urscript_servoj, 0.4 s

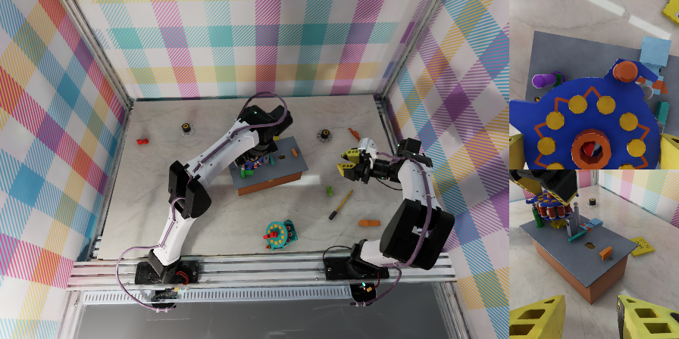R joints -24 79 54 -54 -73 -78, 288 -261 207, 45 84 -29, 88 -47 -1, 35. L joints -47 126 131 -90 -20 -72, 339 24 181, 30 17 -94, 43 -90 -2, 83. Camera -162 21 959, 49 -1 -87, -2 -100 -1
servoj([-0.4264, 1.3857, 0.9490, -0.9406, -1.2817, -1.3532]) # right
rq_move(166) # right
servoj([-0.8214, 2.1941, 2.2893, -1.5649, -0.3438, -1.2500]) # left
rq_move(43) # left

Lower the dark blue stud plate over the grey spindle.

servoj([-0.8169, 2.1749, 2.2027, -1.4967, -0.3498, -1.2634]) # left
rq_move(148) # left
